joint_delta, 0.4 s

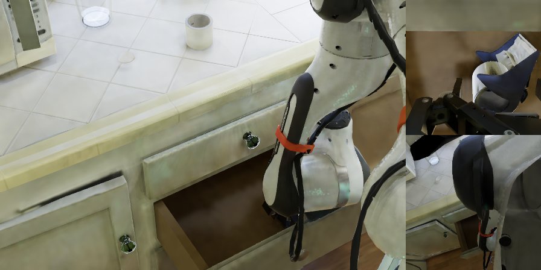R joints -50 65 3 -129 -4 204 -19, 314 -302 -323, 16 -7 -98, 45 89 0, 88. Camera 40 468 757, 37 -57 -73, -84 -55 0

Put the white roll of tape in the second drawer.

R513412495427511487504499
